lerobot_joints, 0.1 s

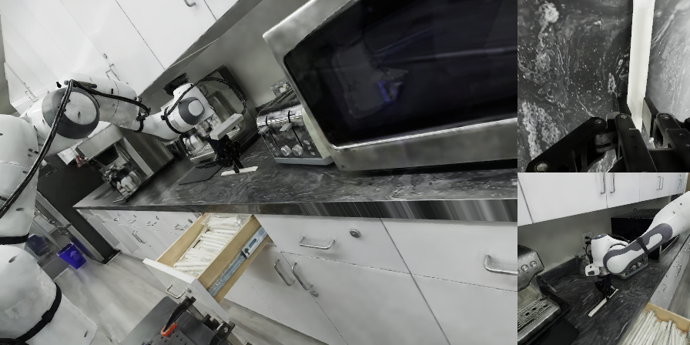R joints 18 45 7 -80 -5 124 -68, 670 290 17, 0 1 -100, -100 -5 0, 19. Camera 138 -698 333, 49 81 -32, 62 -58 -53
{"j1.pos": 18.2, "j2.pos": 45.3, "j3.pos": 6.7, "j4.pos": -80.0, "j5.pos": -4.6, "j6.pos": 124.3, "j7.pos": -68.1, "grip.pos": 21}

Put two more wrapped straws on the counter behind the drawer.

{"j1.pos": 18.7, "j2.pos": 45.5, "j3.pos": 6.1, "j4.pos": -79.7, "j5.pos": -4.6, "j6.pos": 124.1, "j7.pos": -67.4, "grip.pos": 21}
